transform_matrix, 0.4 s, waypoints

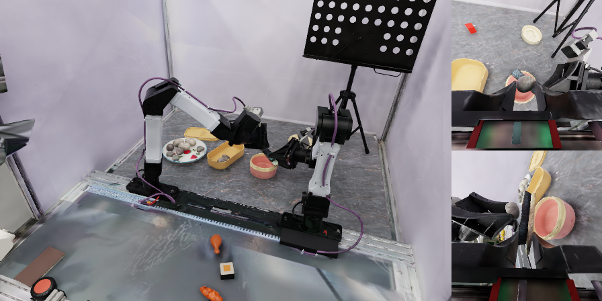R 245 -118 104, 30 94 -18, 33 -27 -90, 32. L 270 -65 141, 87 -31 -39, -22 -94 26, 42. Camera -778 -256 817, 79 26 -56, 32 -95 0
right matrix: 0.897 0.328 0.295 0.245 -0.209 -0.274 0.939 -0.118 0.389 -0.904 -0.177 0.104; gripper: 0.032
left matrix: 0.450 -0.221 0.865 0.270 0.139 -0.940 -0.312 -0.065 0.882 0.261 -0.392 0.141; gripper: 0.042

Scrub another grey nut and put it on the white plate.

right matrix: 0.897 0.328 0.297 0.245 -0.210 -0.275 0.938 -0.118 0.389 -0.904 -0.178 0.103; gripper: 0.000
left matrix: 0.435 -0.243 0.867 0.261 0.160 -0.927 -0.340 -0.075 0.886 0.287 -0.364 0.140; gripper: 0.000
